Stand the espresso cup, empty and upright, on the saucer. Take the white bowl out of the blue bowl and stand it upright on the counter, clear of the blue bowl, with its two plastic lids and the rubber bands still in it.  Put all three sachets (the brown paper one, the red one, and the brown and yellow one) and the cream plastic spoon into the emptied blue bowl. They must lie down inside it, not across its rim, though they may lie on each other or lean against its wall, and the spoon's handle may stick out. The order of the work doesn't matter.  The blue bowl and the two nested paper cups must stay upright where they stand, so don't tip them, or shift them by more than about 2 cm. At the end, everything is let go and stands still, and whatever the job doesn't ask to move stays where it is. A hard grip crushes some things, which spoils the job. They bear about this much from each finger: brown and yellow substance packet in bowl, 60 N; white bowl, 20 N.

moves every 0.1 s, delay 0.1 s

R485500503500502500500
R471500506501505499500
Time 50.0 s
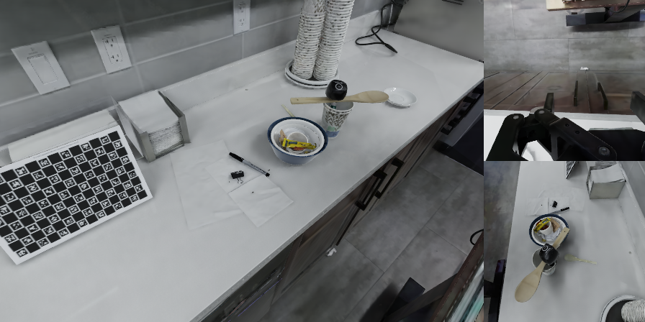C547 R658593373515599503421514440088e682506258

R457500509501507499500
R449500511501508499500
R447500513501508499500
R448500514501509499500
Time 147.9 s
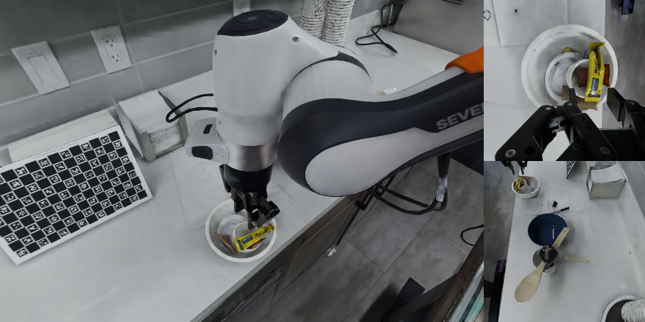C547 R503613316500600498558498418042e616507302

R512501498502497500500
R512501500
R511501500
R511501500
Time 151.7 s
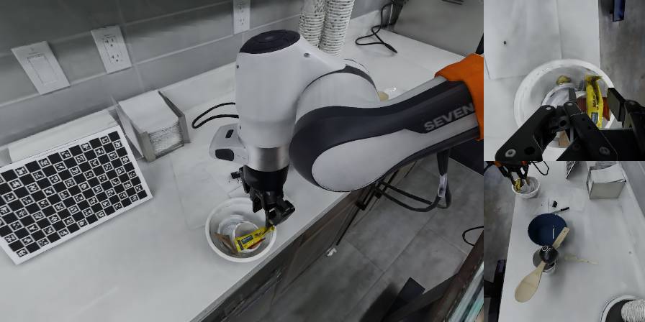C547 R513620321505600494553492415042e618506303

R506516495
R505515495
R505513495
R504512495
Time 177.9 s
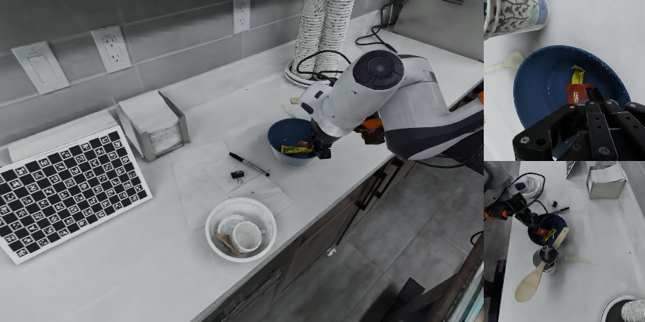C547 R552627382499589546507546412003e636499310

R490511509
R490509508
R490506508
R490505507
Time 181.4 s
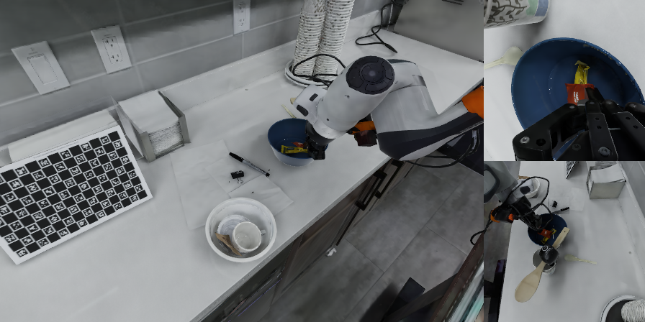C547 R549630385497589546506547412003e633501313

R500484496501500500517
R501468491500504500515
R503455488499507500506
R496455476498511500500
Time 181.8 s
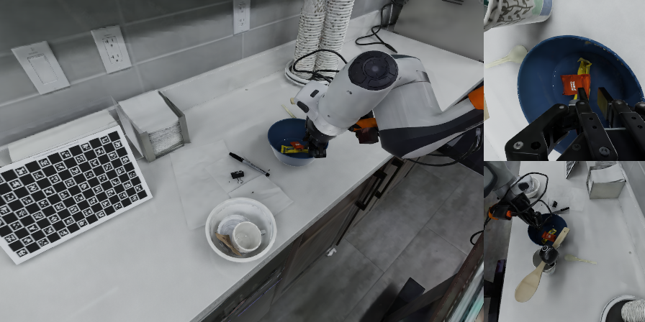C547 R549625384497588547504548412020e635500311

R489460466497512500500
R480475459497511499500
R473489457497512500500
R469499459497512500500
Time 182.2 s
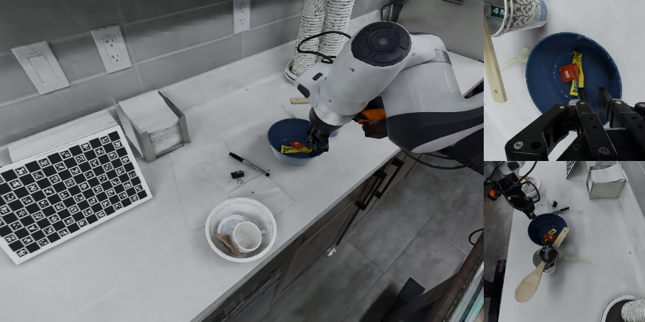C547 R546613375501588547495547412020e640497305

R468505460497512500500
R465507462497512500500
R464509462496512499500
R462509461496512499500
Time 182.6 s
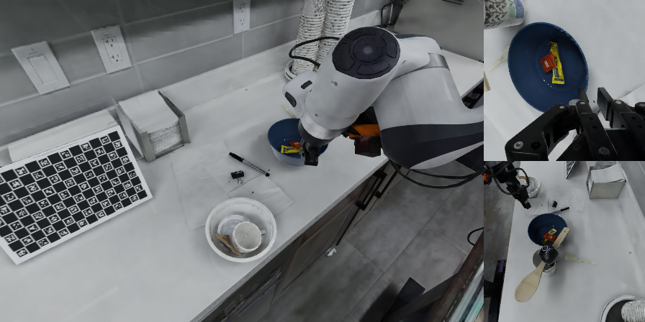C547 R539612363505588546486547413020e637498303

R461509461496512499500
R461509460496512499500
R461510459496512499500
R461510459496513499500
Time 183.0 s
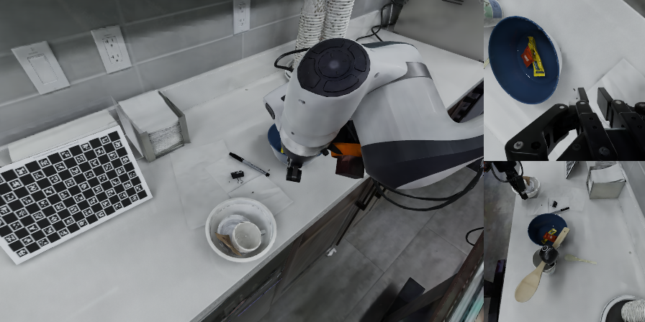C547 R531612351509589544477545414020e631500303

R461510459496513499500
R461511458496512499500
R461511457496512499500
R462512457496512499500
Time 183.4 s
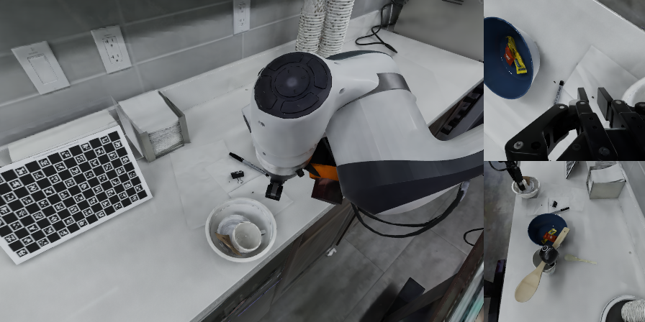C547 R522612340513590542468544416020e623503302

R462512456496512499500
R461512456496512499500
R461512455495512499500
R461512455495513499500
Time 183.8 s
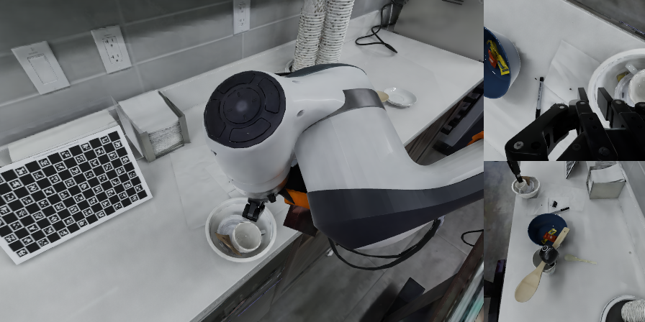C547 R513612328516590540459543420020e615508300

R462513455495513498500
R464513457495512498500
R470513466496509498500
R473514470496508498500
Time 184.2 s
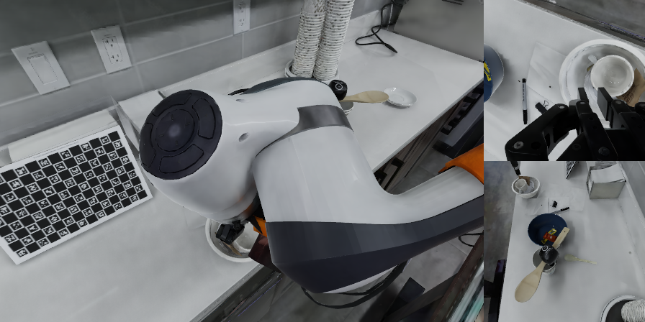C547 R504612317520591537451542424020e606514298

R477513473496507498500
R479513474496507498500
R481512476496506498500
R483512478496505498500
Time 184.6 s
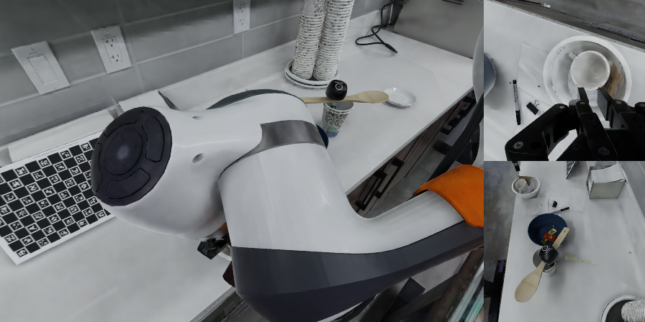C547 R499612311521591536447542426020e601520296

R486513480496505498500
R488513482496504498500
R489513482496504498500
R489513482496504498500
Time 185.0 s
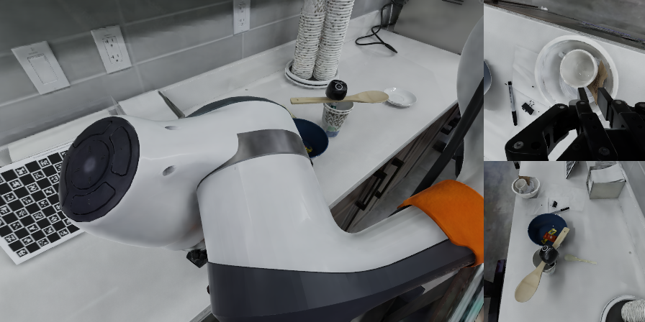C547 R496612308522591535444541428020e598523295

R490512483496504498500
R492512485496503498500
R493513487496503498500
R495513489496502498500
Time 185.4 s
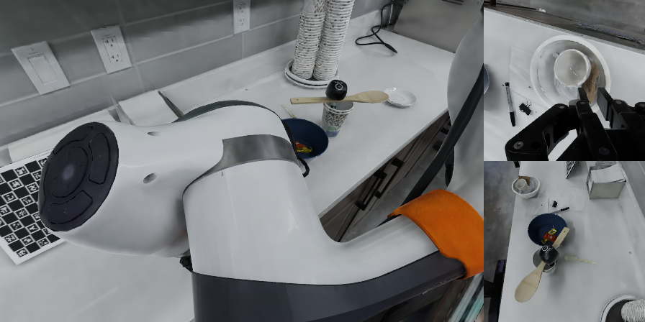C547 R494612306523591534443541429020e596526294

R496513490496502498500
R497512490496502498500
R498512490496502498500
R497511492497501499500
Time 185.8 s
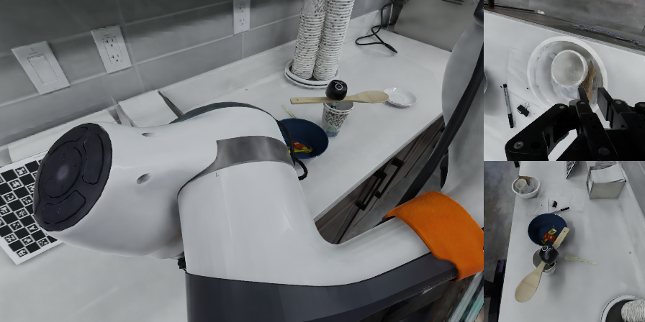C547 R494613305524591533442540429020e595527294

R497508495
R498504498
hold
R500498501
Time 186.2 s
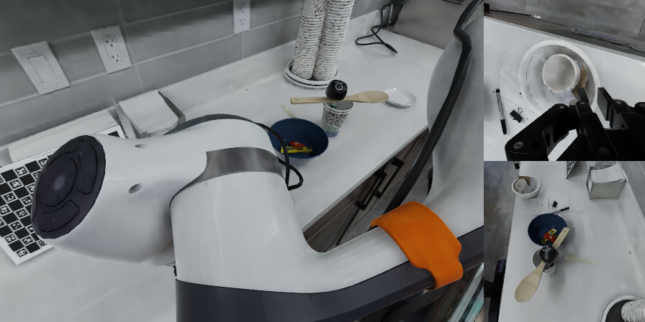C547 R493616303525592531442539429020e593529294

R501497502
R502498502
R502499502
R503499502
R503499501
R503499501
R503499500
R502499500
R503499500
R503499500
R502499501
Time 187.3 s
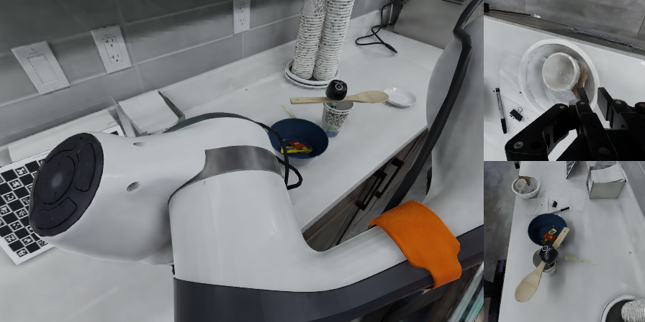C547 R493615303525592531442539429020e593529294

hold
hold
hold
hold
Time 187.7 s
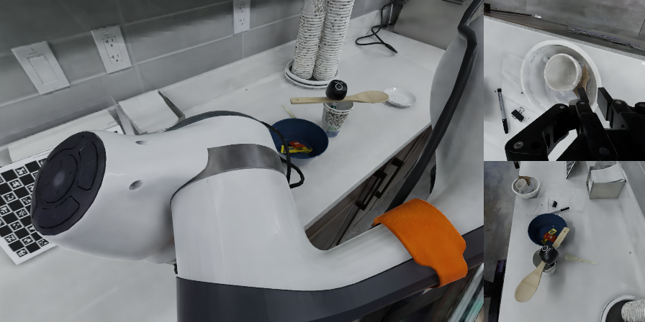C547 R493615304525592531442540429020e594529294

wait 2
R500510503
R501518505500501500500
R501519506
R501520506
R500519505
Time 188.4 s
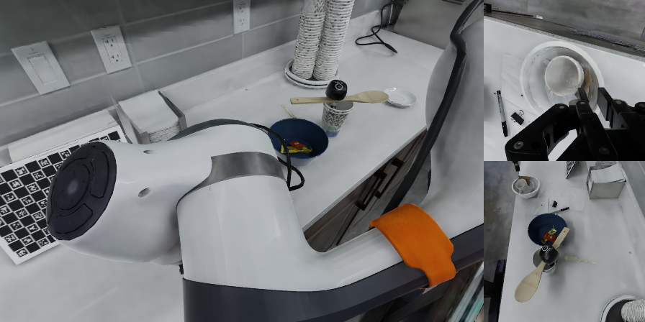C547 R495618305526591531443541429020e594529294

R499515503
R499514503
R498512503
R498512503
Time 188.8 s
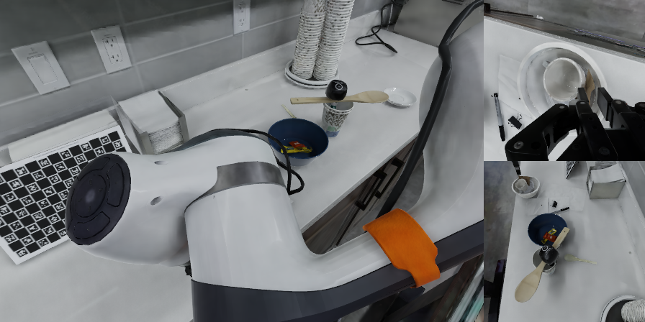C547 R496622306526591531443541429020e594529294

R498512503
R498512503
R498512503
R498510502
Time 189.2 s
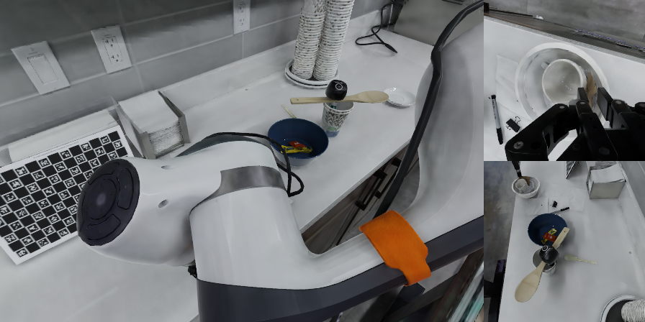C547 R496625307526591531443541429020e594529295

R497507501
R496505501
R496503500
R496503500
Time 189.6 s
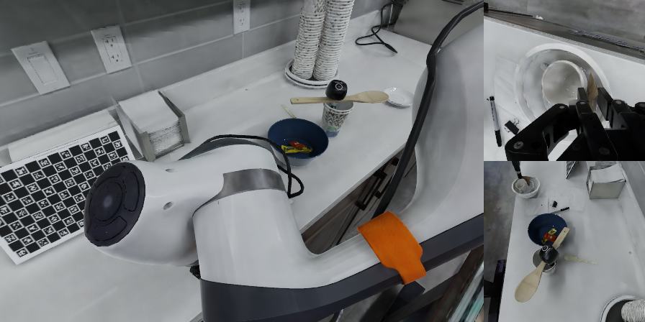C547 R497626307526591531443541428020e594529295

R496503500
R497503500
R497502500
R498502499
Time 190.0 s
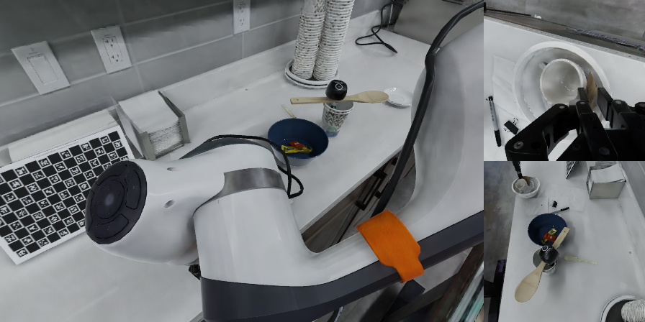C547 R496626308525592531442540429020e594529295

R499501499
R499501499
hold
hold
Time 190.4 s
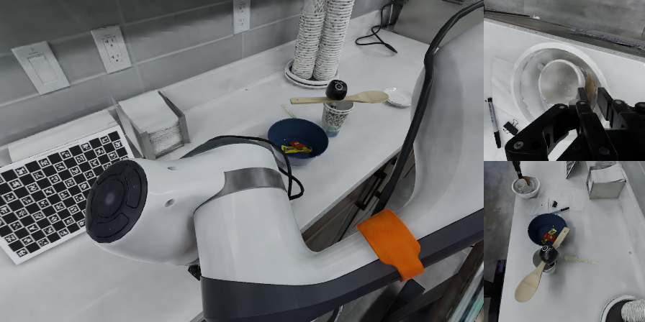C547 R496627307525592530441539429020e594529296

R499501501
R499501501
R499501501
hold
hold
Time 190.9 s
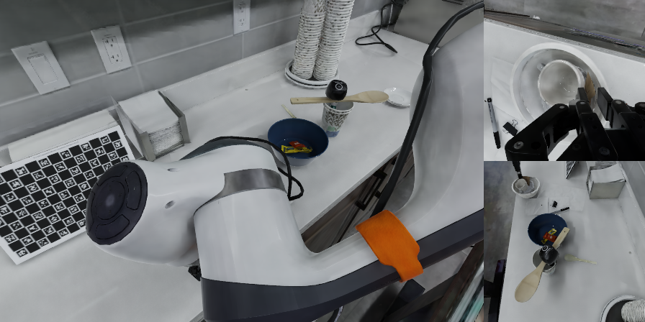C547 R496627307525592530441539429020e593529296

hold
hold
R499500500500500500480
R499500500500500500480
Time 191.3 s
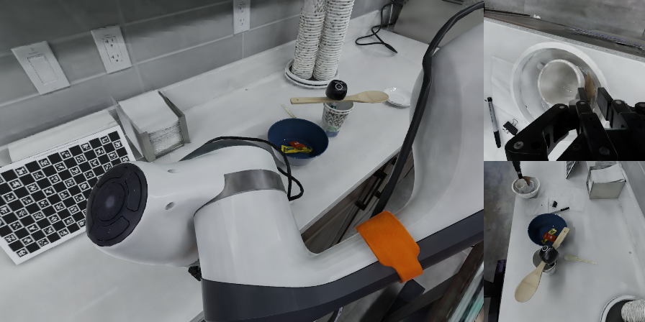C547 R496627307525592531441540429018e593529296

R499500500500500500484
R499499500500500500493
hold
hold
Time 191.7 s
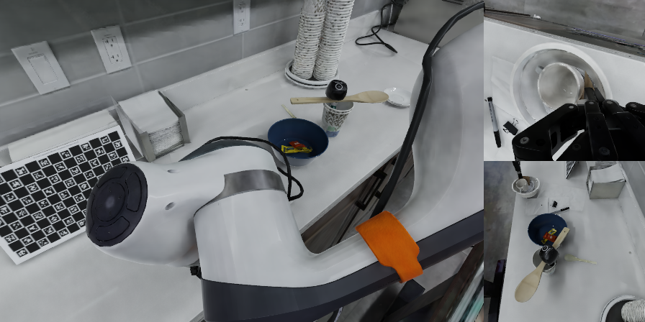C547 R496627307525592531441540429004e593529296

hold
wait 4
R497492499
R495484497
R490466494
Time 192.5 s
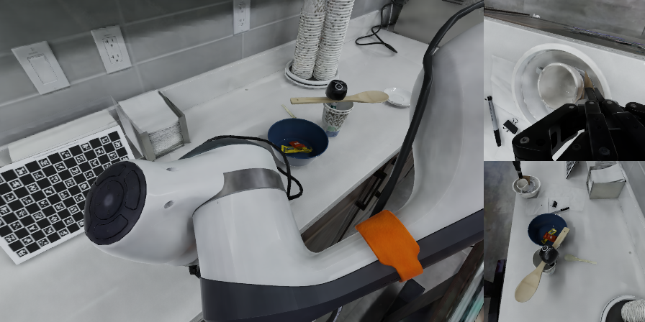C547 R495626307524592531441539429004e593529295

R487452491
R493451500
R500457510500499498496
R512476524499500497496
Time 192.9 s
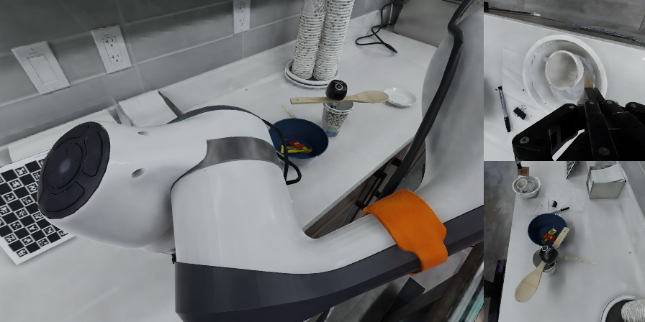C547 R492614307524592531439539431004e593529295

R523488535500500496496
R530495543500501496496
R530497534500500496496
R532497533
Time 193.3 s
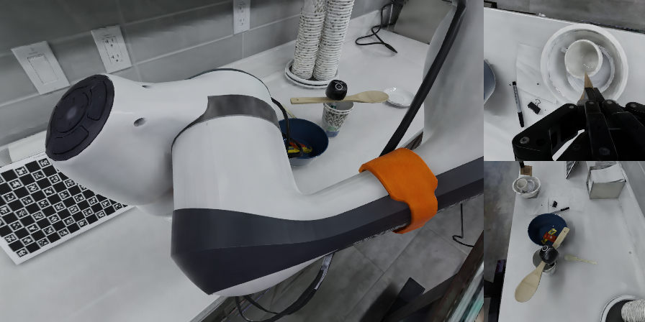C547 R494610316526592531438540433004e594527298

R534497533500499498496
R537497538
R533497531
R534497533500499499496
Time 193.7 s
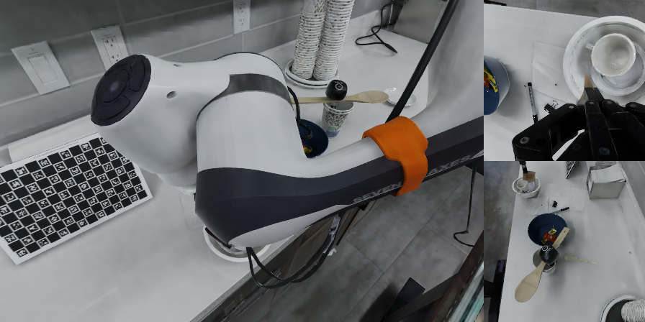C547 R500611326528591530437541434004e598523301

R535498534
R537498538501499498496
R533498531
R533498533
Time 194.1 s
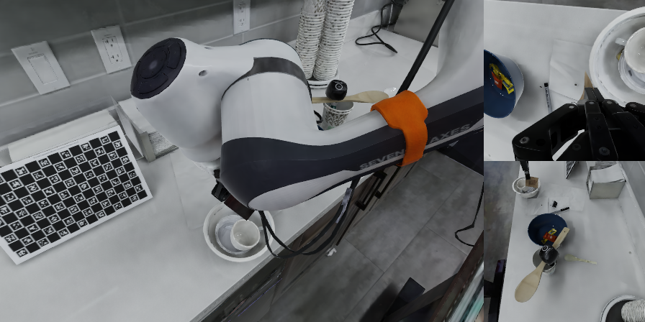C547 R507611336530591530436542436004e602519304

R533498534500499499496
R536498539
R532497531
R533497532500499499496
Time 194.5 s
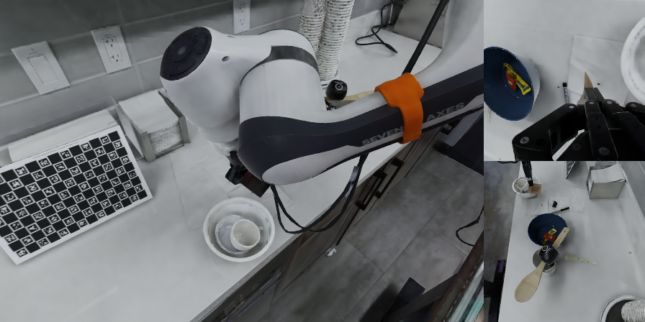C547 R513612346531590530436543437004e606516307

R533497533
R535498537501499499496
R530498530
R532498531
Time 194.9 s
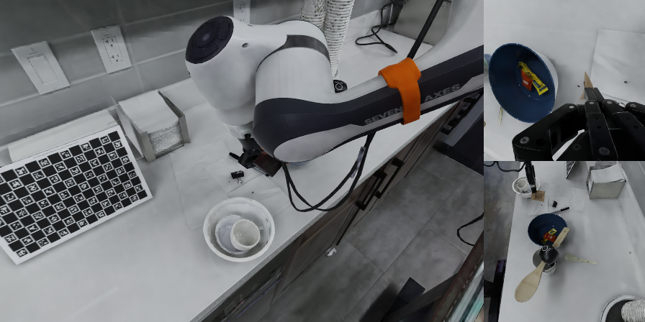C547 R520612357532590531435544439004e609514309

R533498532500499499496
R535498537
R530497530
R531497531500499499496
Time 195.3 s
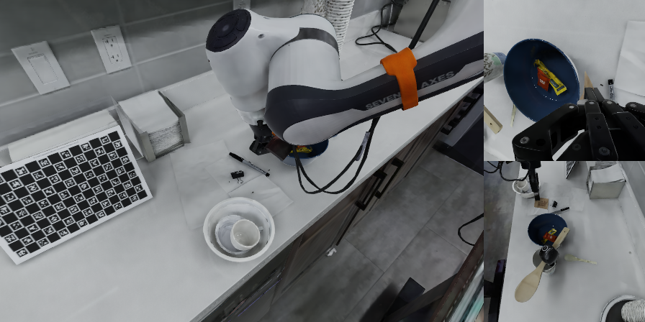C547 R526612367534589531434545440004e612512311

R532497532
R534498535501499499496
R529498528
R529506527
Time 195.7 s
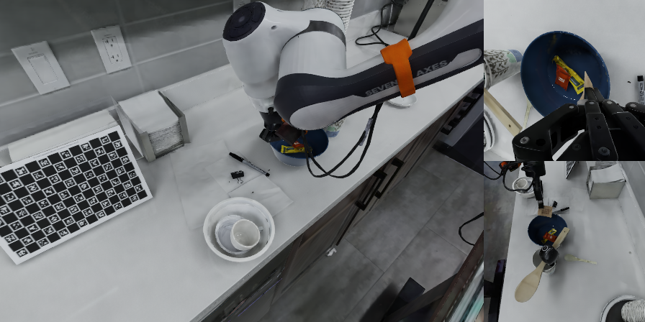C547 R533612377535588531433547442004e614511314

R528512525500499500496
R526514520
R523518515
R518520508
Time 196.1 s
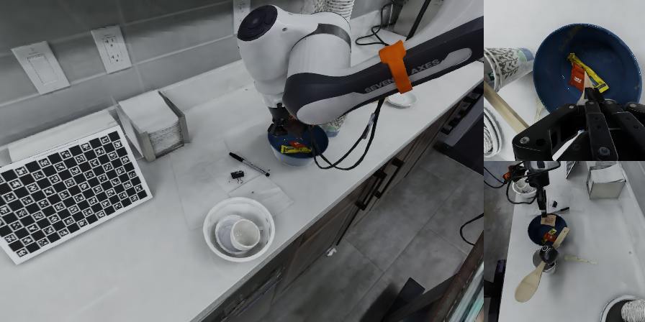C547 R539616385535588531433547443004e615511316

R514521504499497499496
R512520503499497499496
R510518503
R509513504
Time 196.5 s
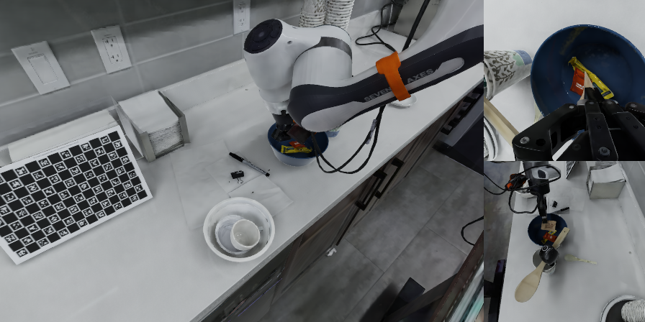C547 R541622386536588531433547442004e615512317

R509511504
R509509504
R509509504
R509510503
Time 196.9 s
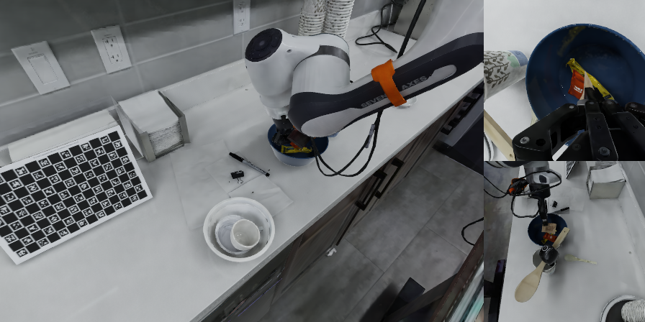C547 R542625387536588531434547442004e614513318

R509509503
R508506502
R508504502
R507501502
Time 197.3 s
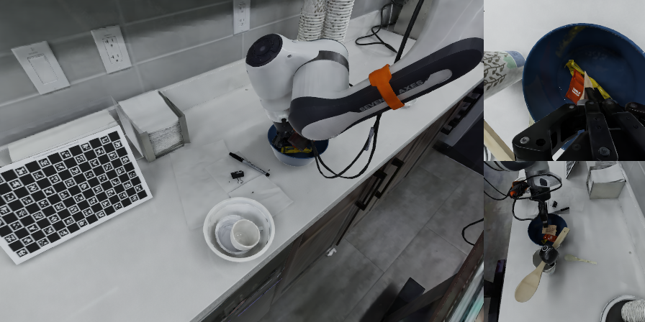C547 R542627387536588531434547441004e614513318

R507501502
R508501502
R508501502
R507500501
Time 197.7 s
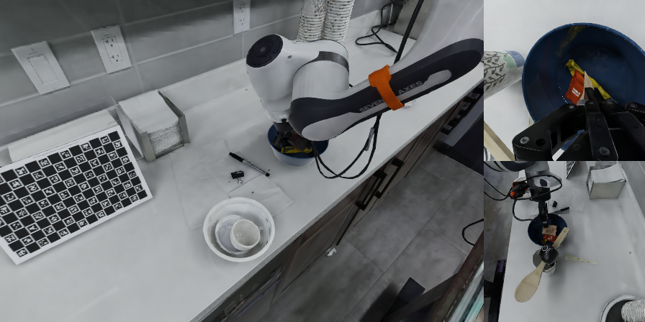C547 R542628388536588531434547441004e614513318

R506498500
R504497498
R503497498
R502497498
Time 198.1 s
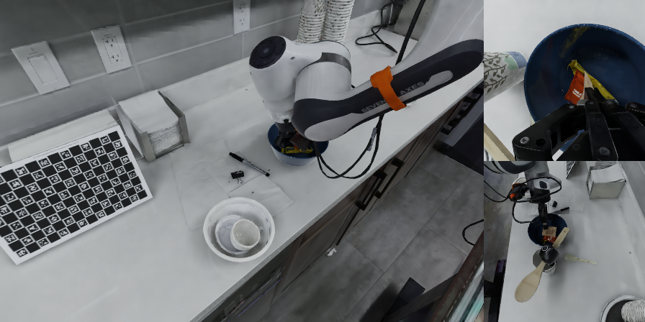C547 R544628388535588531434547441004e614513318

R501498499
hold
hold
hold
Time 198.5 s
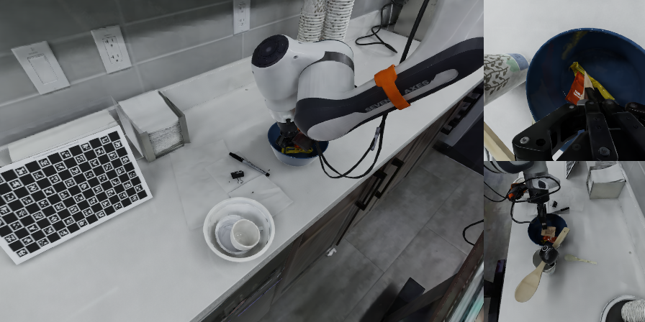C547 R544628388535588531434547441004e615512318

hold
hold
R497491499500500500520
R496483497500500501520
R490469499498503504519
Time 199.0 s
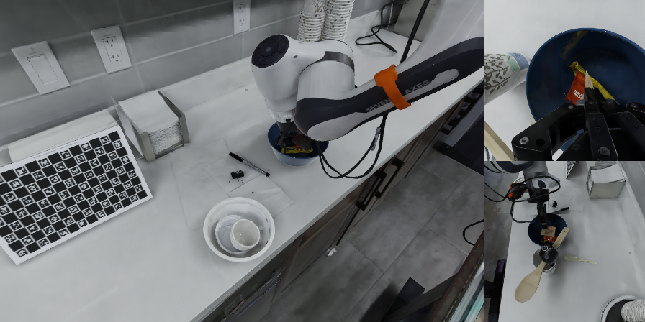C547 R544627388535588531434547441010e615512318

R485458501495507507509
R478464511493509508500
R473474521491509508500
R473487526491508507500
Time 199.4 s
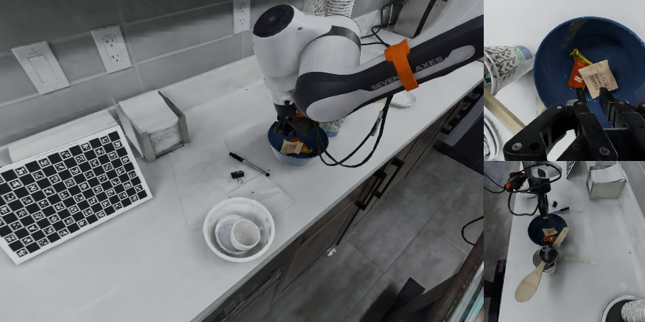C547 R540617389529591529429541443024e617510317

R469497531491508506500
R465503533491508506500
R464505531491508505500
R463506533491508506500
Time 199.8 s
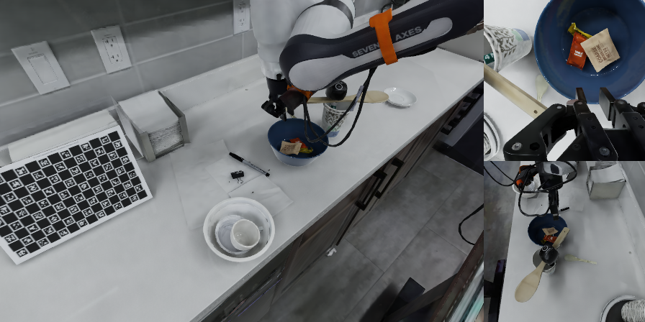C547 R533612398523594523422532446024e615513322

R462505536490508507500
R466505531491507506500
R477509535491507506500
R486514538491507507500
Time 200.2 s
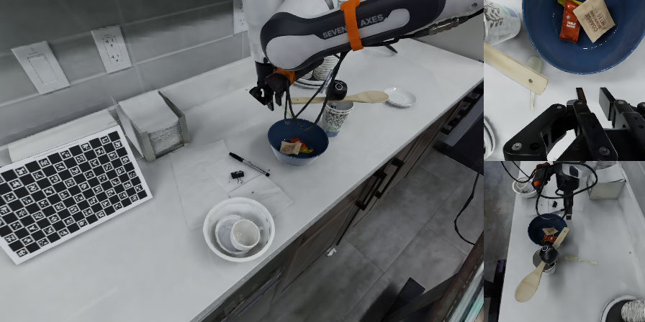C547 R526611409518597518417525450024e610521328

R491515530491506506500
R501517530491505505500
R507519530491505505500
R509519527492505505500
